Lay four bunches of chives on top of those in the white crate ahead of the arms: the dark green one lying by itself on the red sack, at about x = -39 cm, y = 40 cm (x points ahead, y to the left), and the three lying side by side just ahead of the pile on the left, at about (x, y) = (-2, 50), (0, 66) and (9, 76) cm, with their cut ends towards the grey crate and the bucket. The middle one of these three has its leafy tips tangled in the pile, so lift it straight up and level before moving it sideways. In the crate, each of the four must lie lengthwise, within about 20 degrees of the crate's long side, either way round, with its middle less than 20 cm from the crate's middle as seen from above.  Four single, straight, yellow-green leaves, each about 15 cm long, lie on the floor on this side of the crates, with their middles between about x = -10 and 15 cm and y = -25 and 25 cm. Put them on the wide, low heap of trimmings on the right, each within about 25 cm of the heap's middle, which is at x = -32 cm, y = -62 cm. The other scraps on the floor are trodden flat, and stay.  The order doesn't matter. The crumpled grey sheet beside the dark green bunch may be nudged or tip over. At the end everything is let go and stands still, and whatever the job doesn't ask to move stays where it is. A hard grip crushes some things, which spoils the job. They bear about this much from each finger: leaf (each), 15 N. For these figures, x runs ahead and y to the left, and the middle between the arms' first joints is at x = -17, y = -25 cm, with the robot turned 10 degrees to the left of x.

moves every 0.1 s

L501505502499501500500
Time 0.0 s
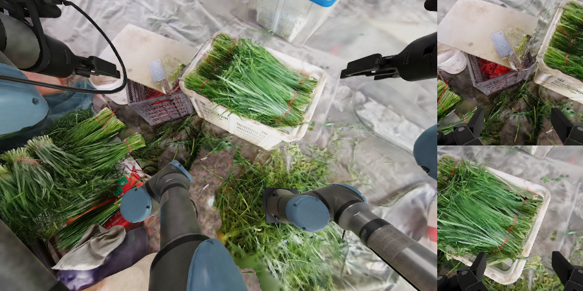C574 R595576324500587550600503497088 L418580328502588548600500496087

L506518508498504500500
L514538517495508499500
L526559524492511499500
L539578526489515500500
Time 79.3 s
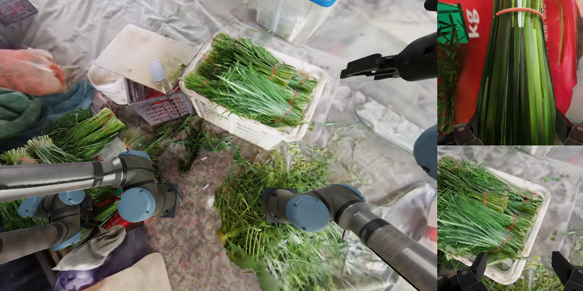C574 R595576324499587550600503497087 L331716205522593472558464426087

L501502499
L501503499
L501504499
L501503499
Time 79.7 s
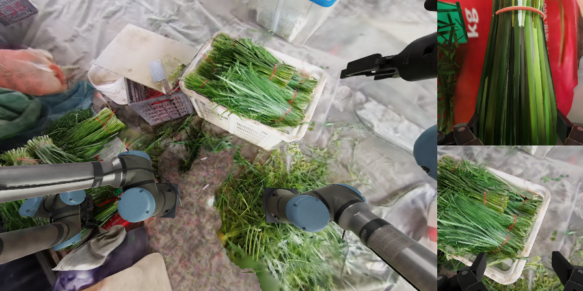C574 R595576324499587550600503497087 L331717205522593472558464426087

L501502499
L501502499
L501503500
L501503499
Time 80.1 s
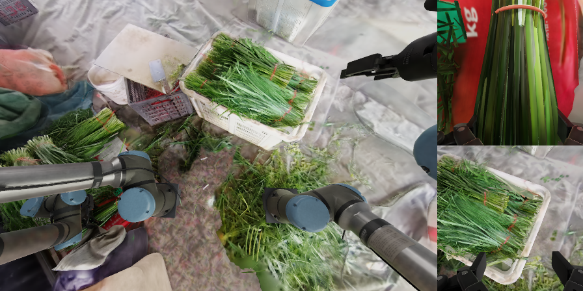C574 R595576324499587550600503497087 L331717204522593472558464426087

L501503499
L501502499
L501503500
L501503499
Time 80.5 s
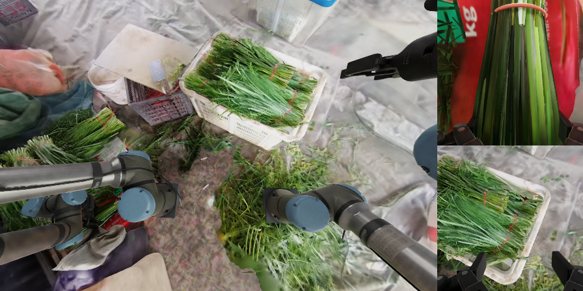C574 R595576324499587550600503497087 L331718204522593472558464426087

L501504499
L501503499
L501502500
hold
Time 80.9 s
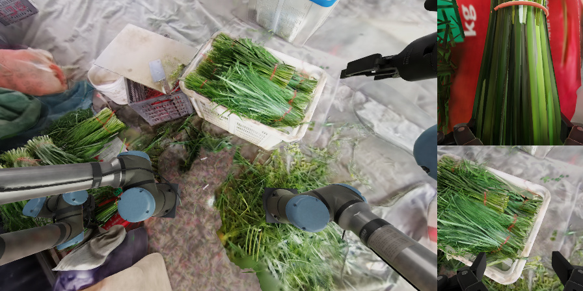C574 R595576324499587550600503497087 L332719204522593472558464426087

hold
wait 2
L500501500500500500460
L500500500500500500460
L500500500500500500460
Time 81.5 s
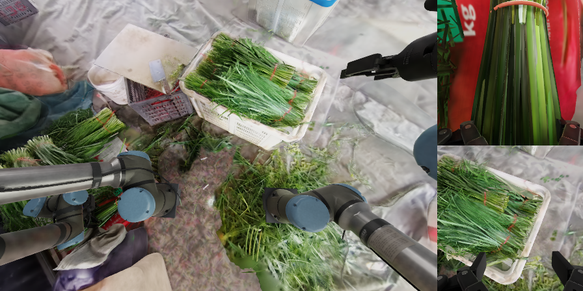C574 R595576324499587550600503497087 L332719204522593472557464427078

L501496502500500500460
L499497501500500501460
L499496501500500501460
L498495501500500501460
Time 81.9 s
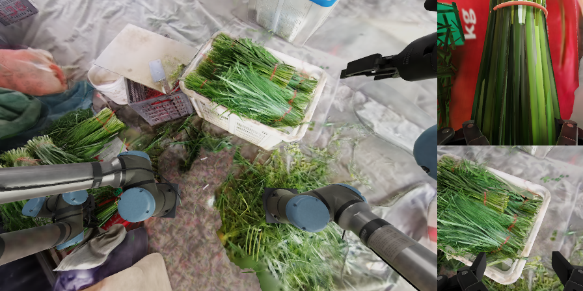C574 R595576324499587550600503497087 L332718204522593472558464427075

L499496500500500500460
L499484500
L499471500501501500490
L498452500
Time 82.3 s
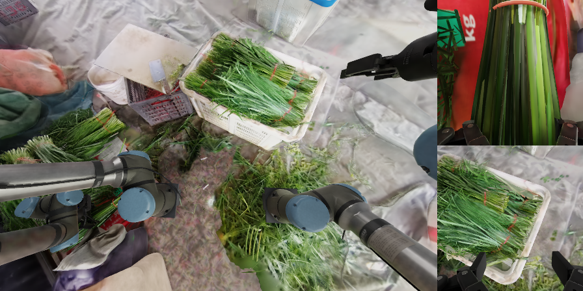C574 R595576324499587550600503497087 L332711204522593472557464426075

L499444500
L499438499
L499437499
L497437503501500502490
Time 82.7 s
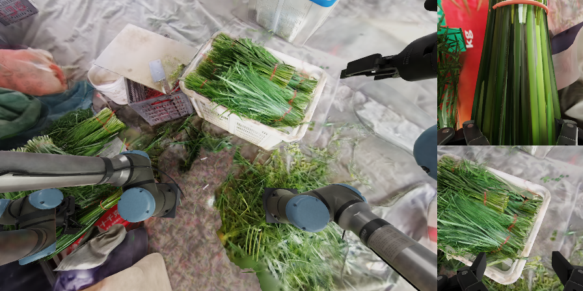C574 R595576324499587550600503497087 L333690205522594473557465426075

L495437507502501503490
L493441519506502506490
L491445528509504507490
L492448535512504508490
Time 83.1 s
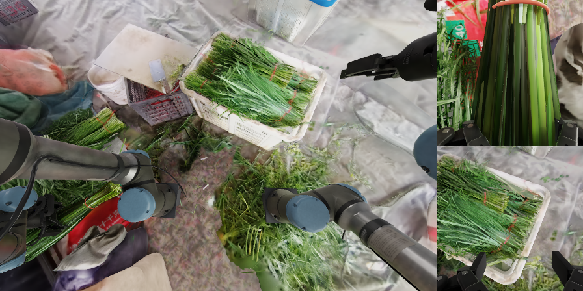C574 R595576324499587550600503497087 L331670212516597480557475422075

L492447535512505508490
L494447535512504509490
L494447536512505510490
L496452532511504508490
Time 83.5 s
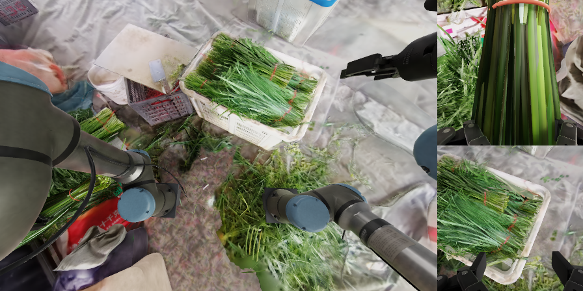C574 R595576324499587550600503497087 L329651224504600495554493416074

L497457529509504507490
L498474516505502504490
L498488507
L499498500
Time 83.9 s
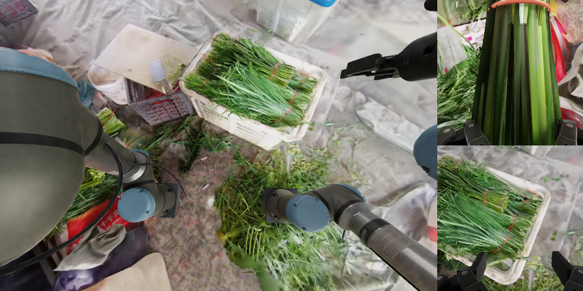C574 R595576324499587550600503497087 L328643230500600501552501414074

L499498500
L499498500
L499498500
hold
hold
